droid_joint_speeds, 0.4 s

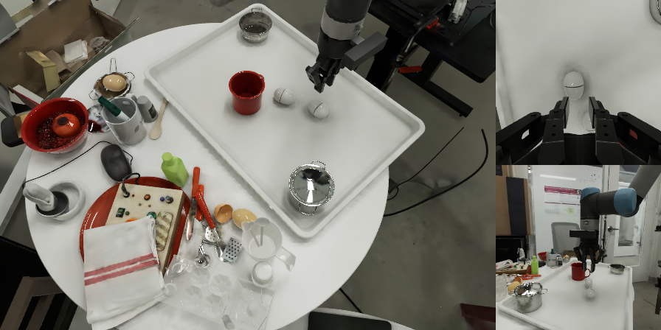R joints -194 -76 136 -151 -90 -101, 416 33 139, 0 0 -100, 100 -5 0, 25. Camera 894 308 739, -30 -35 -89, -75 67 -1

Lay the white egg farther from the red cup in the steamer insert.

[0.00, 0.07, 0.03, -0.11, 0.00, -0.07, 0.29]
